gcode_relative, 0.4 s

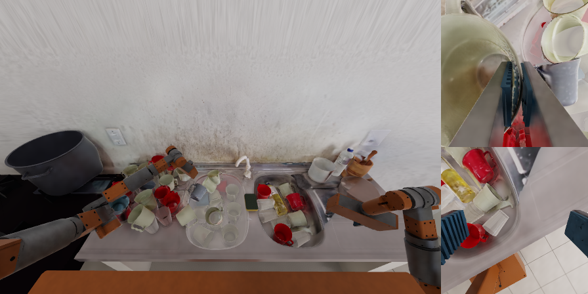R 351 -486 311, 30 -17 -94, -50 -87 0, 87. L 651 203 237, 37 -6 -93, -55 -82 -16, 6. Base. Camera 56 1 925, 77 1 -63, 1 -100 -1

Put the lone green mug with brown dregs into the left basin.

T1 G91 G1 X0.0 Y0.0 Z0.0 A0.0 B0.0 C0.0 S87.8
T2 G91 G1 X-6.0 Y-3.3 Z22.2 A0.0 B0.0 C0.0 S0.0
